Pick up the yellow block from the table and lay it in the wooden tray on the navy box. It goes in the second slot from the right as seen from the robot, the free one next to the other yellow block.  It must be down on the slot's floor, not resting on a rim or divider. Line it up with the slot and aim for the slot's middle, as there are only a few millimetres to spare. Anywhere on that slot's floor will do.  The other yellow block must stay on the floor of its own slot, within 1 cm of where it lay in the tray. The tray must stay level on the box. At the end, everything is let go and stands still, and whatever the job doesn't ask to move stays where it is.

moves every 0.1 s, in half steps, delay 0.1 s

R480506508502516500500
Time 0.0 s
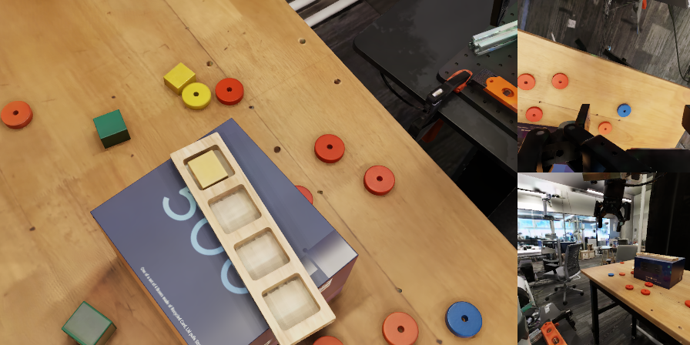C562 R560601331514598484580479444083e640524421

R462514515504532500500
R435522527506544500494
R417530532508546500494
R423530533508540500495
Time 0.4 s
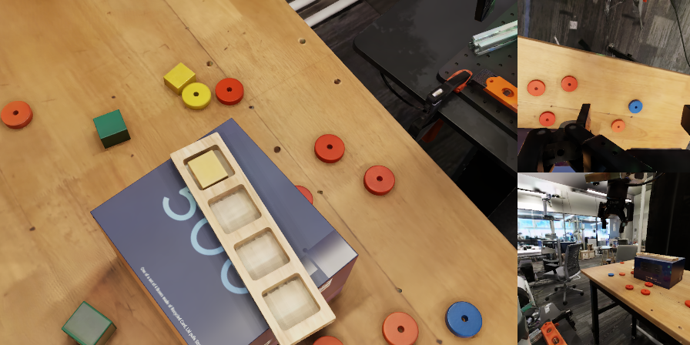C562 R554603334513598483569479431076e640523419

R417530532508540500500
R413528532508542502500
R419522528508536502500
R415522530510538502494
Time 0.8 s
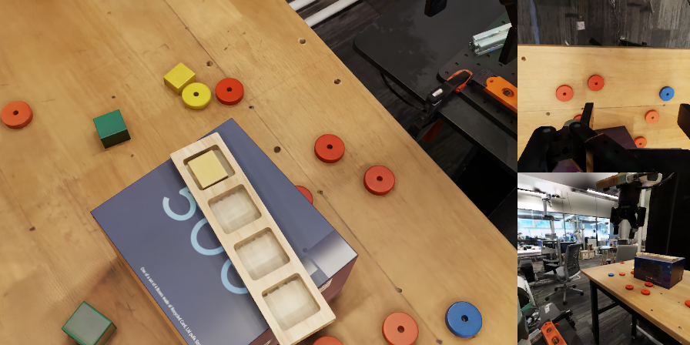C562 R543608339510598483554481418077e636521414

R411522530510540500494
R417520528508536500495
R413522530508538500500
R407526532510540500500
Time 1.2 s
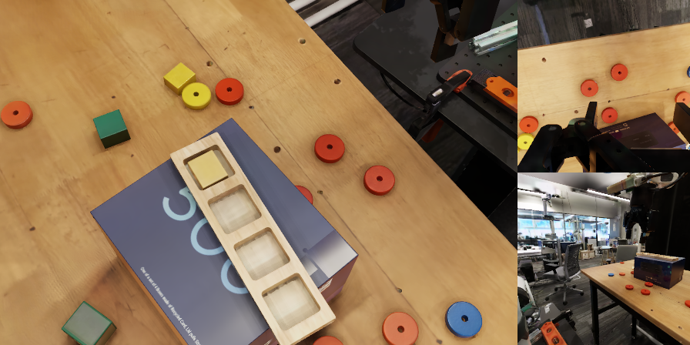C562 R533611343508598484538482409070e631520409

R417522528510536502500
R413524530510538500494
R409526532510540500494
R417522530510536500495
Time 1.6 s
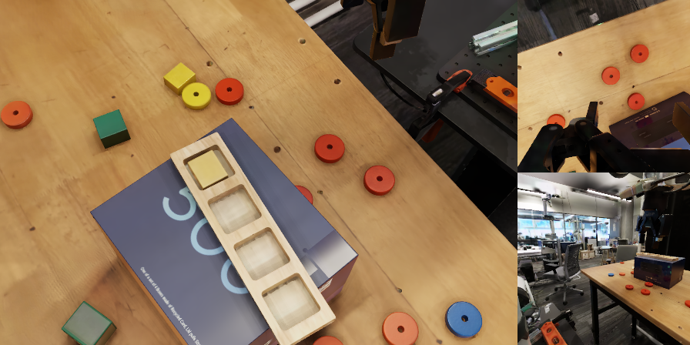C562 R522615347505599486520485403064e625519404

R413526532510538500500
R409528532510540502500
R417526530508536502500
R415530532510538500494
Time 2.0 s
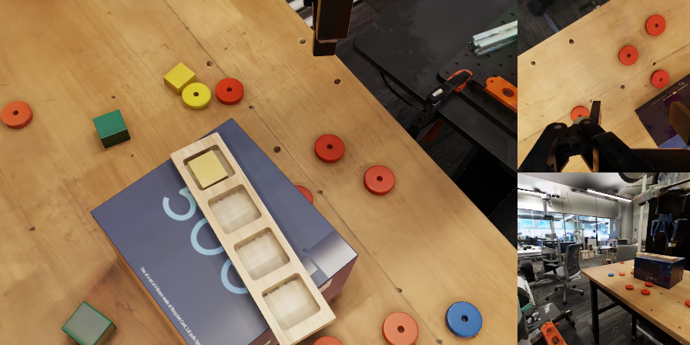C562 R512620352503599488502488401064e617519400

R411532534510540500494
R419528530510536500500
R415532530510538500500
R411536532510540500500
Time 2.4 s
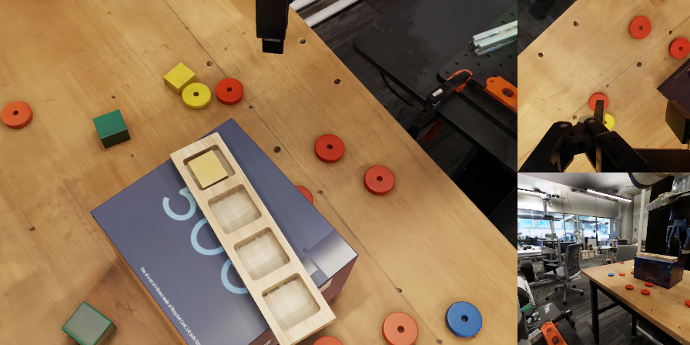C562 R502625356502600491484491402058e609520395

R419532528508536500500
R417540530510538500495
R417546530510540500495
R425542527508536502495
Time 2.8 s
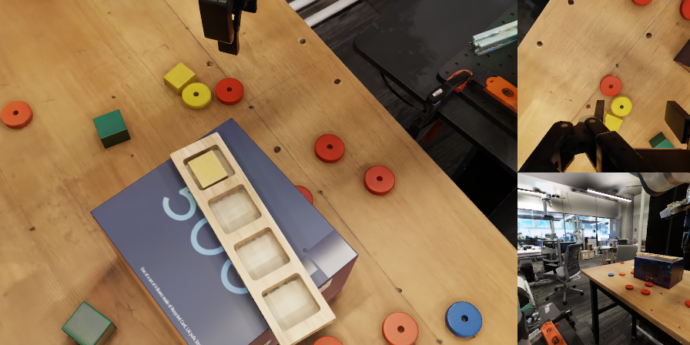C562 R492631360501600493465494406053e600522392

R425548527508538502500
R429550527508538500500
R436548523508536500500
R450534517506526500500
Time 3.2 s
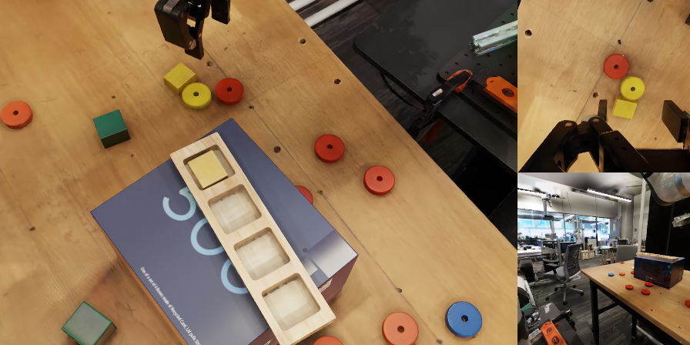C562 R483638364501600497449497414052e592525388

R458532511504522500500
R464526509504520502500
R466524507502520502500
R470522507502518502500
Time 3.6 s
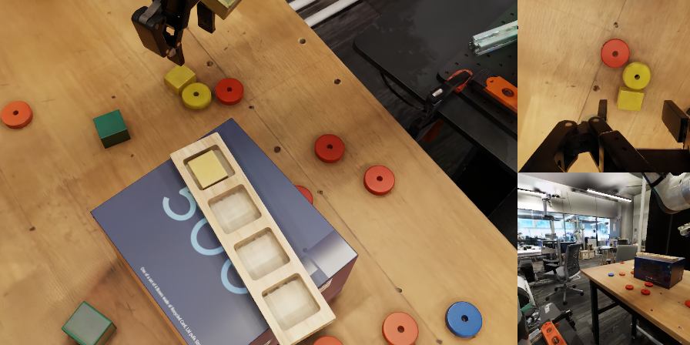C562 R479643365501600499441499419052e586528386

R474518506502516502500
R476516506502514500500
R476514504500512500500
R476514504500512500500
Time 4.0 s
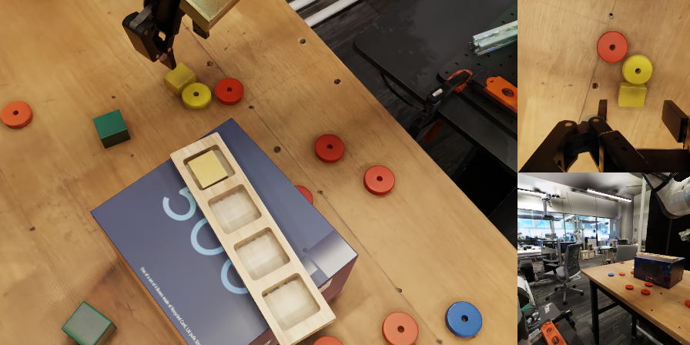C562 R477647366501600500436501423052e584530384

R478514504500512502500
R482510502500510502500
R486504500498508502500
R488500498
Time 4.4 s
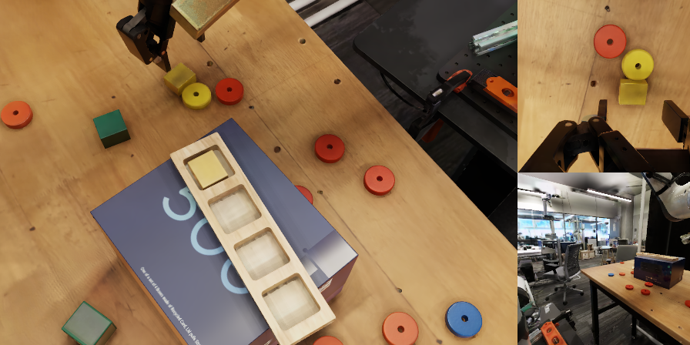C562 R476649367501600501434501425052e582531384

R488496498
R488496498
R490498498
R492498498
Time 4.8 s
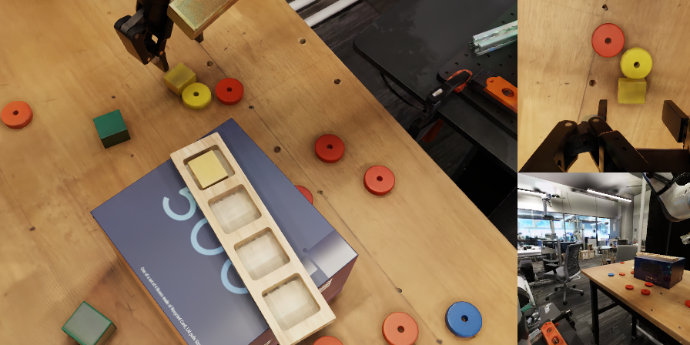C562 R475648367500600501433500426052e582531383

R494500500
hold
hold
hold
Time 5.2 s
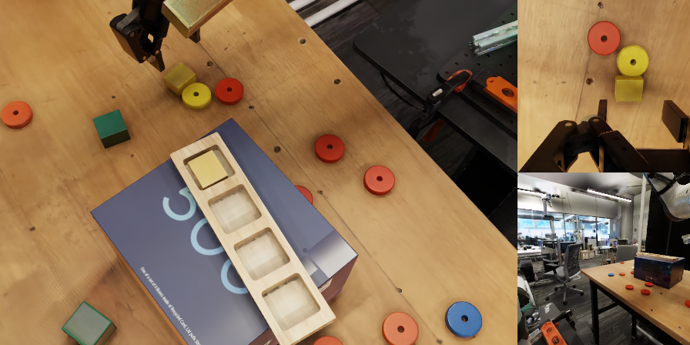C562 R474648367500600500432500427052e581532383

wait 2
R502518498
R500532498
R502542498502498500500
R504544498
R504536498
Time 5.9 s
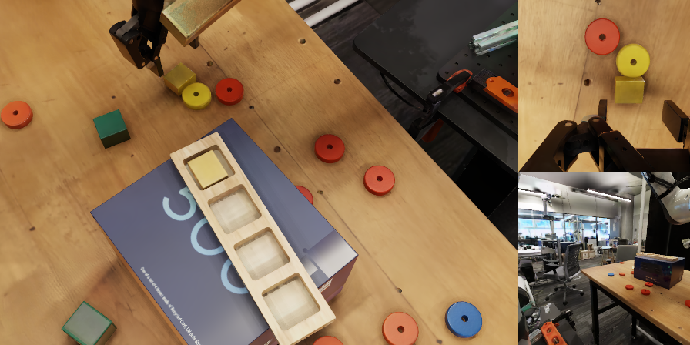C562 R473653367500600501432500427052e579533382

R506528496
R508522494
R508520494
R508520494
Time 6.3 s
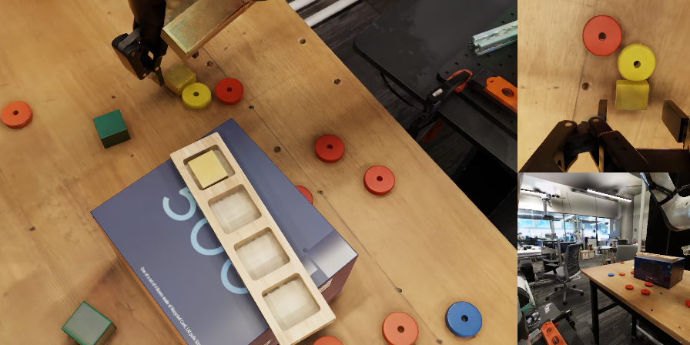C562 R473657367500600501432501427052e577535381

R510520496
R510516496
R510512496
R510506496
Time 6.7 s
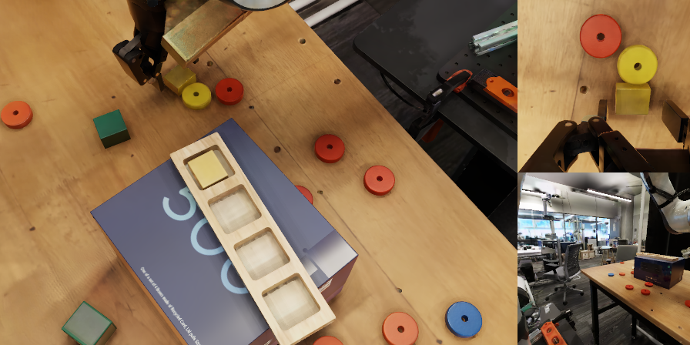C562 R473659367500600501431501427052e576535381

R510502496
R510500496
R510500496
R510500496
R510500498498496498460
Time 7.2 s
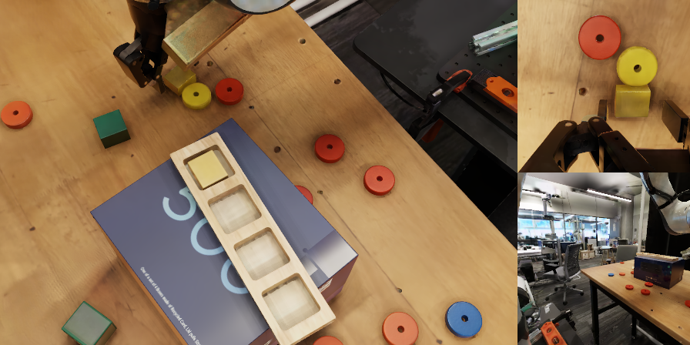C562 R473660367500600501432501427052e576536381

R508498500498496498460
R506496502498498500460
R506496502498500500460
R504496502500500500469
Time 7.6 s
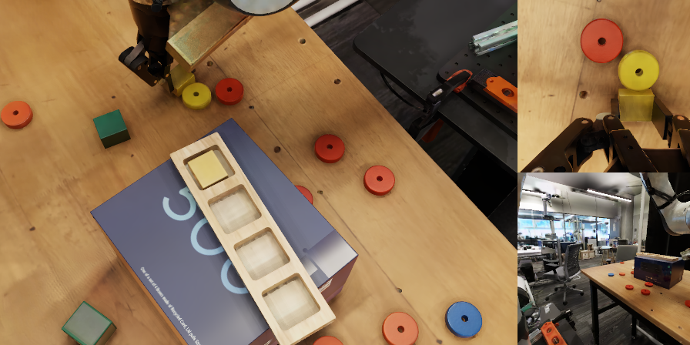C562 R474660367500600501433501426031e576535381

R504496500500500500469
R502496500500500500469
R502496500
hold
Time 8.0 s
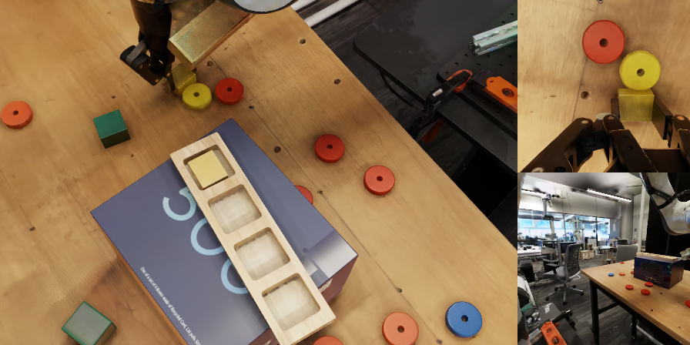C562 R474660367500600500433500426031e577535381

hold
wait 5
R500476496
R498452492
R500416480500484500490
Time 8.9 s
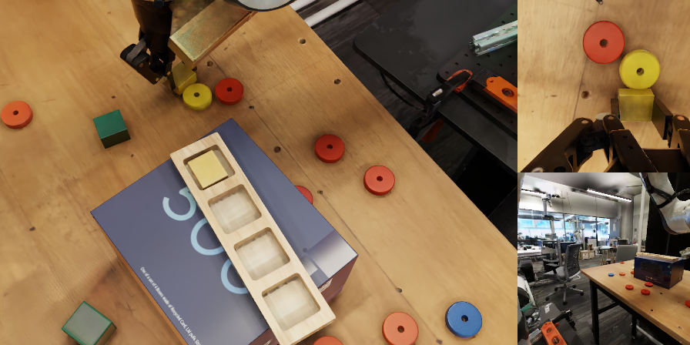C562 R474658366500600500433500426031e578534382

R503388472502468498490
R507372458502454498490
R509368452504448498490
R515376442504446498490
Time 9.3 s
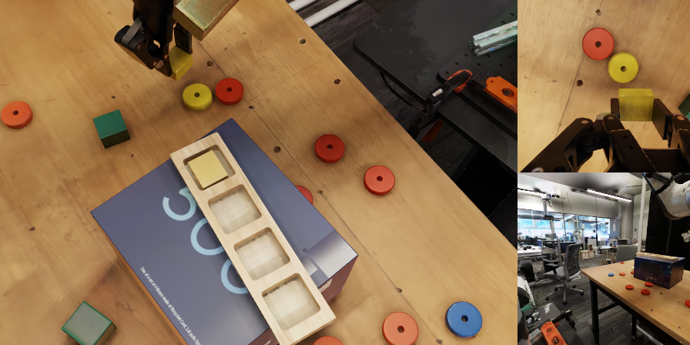C562 R475641361499600498448498415031e584530384

R517384436506446498490
R519396426506446498490
R522406420506446498490
R524416412506446498490
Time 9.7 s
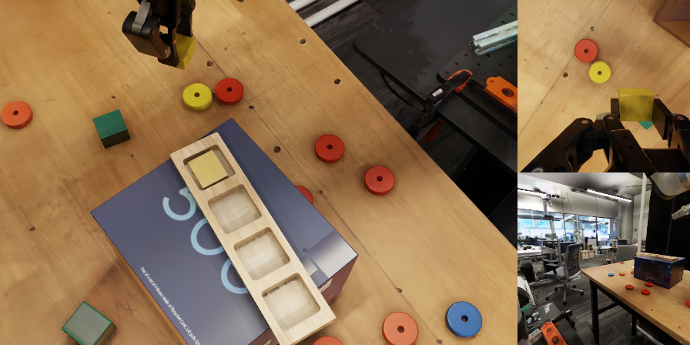C562 R479624349500600498473498404031e590527385

R526424408506446500490
R526440410506450500490
R524454414508454500490
R519466428508460500490
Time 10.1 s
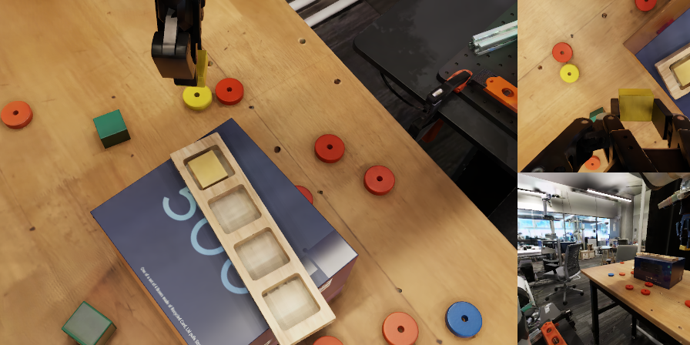C562 R484615336500600497496497400031e593526384

R517478428508462500490
R519488426506462498490
R517494430506464498490
R515512426506464500490
